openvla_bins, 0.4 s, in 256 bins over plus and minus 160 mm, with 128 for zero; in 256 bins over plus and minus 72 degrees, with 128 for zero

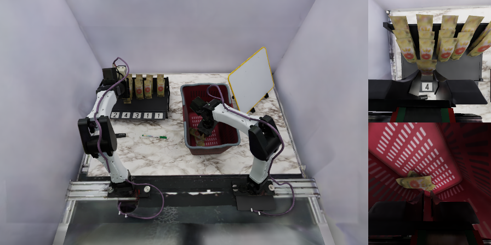R 106 61 981, 10 34 94, 82 51 -27, 15. L -322 -164 1018, 2 -30 96, 100 2 -1, 31. Camera 957, 0 -50 -87

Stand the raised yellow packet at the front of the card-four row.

117 117 126 139 103 98 143 130 122 148 128 128 127 74
